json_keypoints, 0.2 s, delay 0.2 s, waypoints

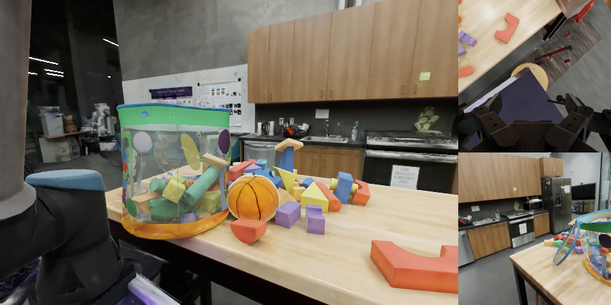R 430 -59 506, 32 6 -95, 68 -72 18, 85. Camera 455 -234 284, -42 89 -19, 90 43 -2
{"arm": {"points": [392.2, -66.7, 620.0, 394.7, -21.5, 497.1, 465.6, -96.5, 515.7]}}

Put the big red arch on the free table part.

{"arm": {"points": [461.9, 68.6, 527.6, 442.0, 115.1, 406.8, 515.8, 40.8, 411.6]}}
